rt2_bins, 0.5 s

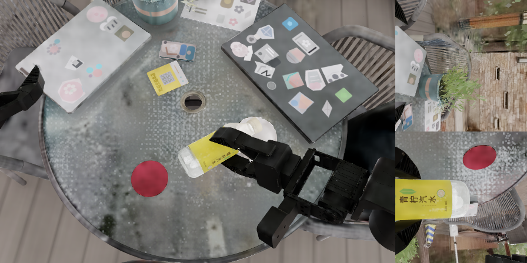R 345 -43 145, 46 79 -41, 35 27 90, 57. L 478 328 240, 94 -26 -24, -27 -96 -1, 94. Camera 149 -4 739, 36 0 -93, 1 -100 0

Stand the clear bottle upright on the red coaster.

0 119 167 134 69 57 184 148 128 128 128 128 128 128 0
